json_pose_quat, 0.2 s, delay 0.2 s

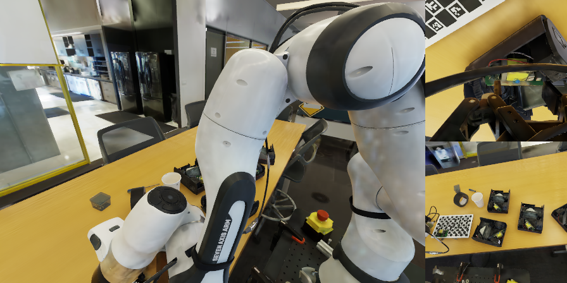R 431 496 94, 30 47 -83, -84 54 0, 49. Camera 117 462 603, 59 -68 -42, -74 -67 4
{"arm": {"position": [0.431, 0.496, 0.094], "rotation": [0.256, -0.459, 0.839, 0.142], "gripper": 0.049}}

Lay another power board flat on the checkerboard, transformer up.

{"arm": {"position": [0.442, 0.507, 0.072], "rotation": [0.264, -0.459, 0.836, 0.141], "gripper": 0.048}}
